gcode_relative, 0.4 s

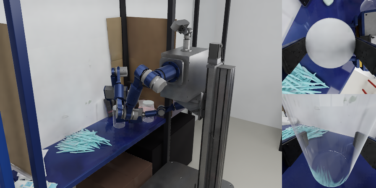R 433 128 91, 83 52 -17, 53 -85 -1, 83. L 431 134 177, 17 -32 -93, -88 -48 0, 79. Camera -718 1445 906, 55 -76 -34, -81 -59 0

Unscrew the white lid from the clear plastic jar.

T1 G91 G1 X0.2 Y-0.3 Z-0.2 A0.0 B0.0 C0.0 S42.6
T2 G91 G1 X-1.3 Y-1.0 Z-0.2 A0.2 B-0.1 C16.0 S38.9
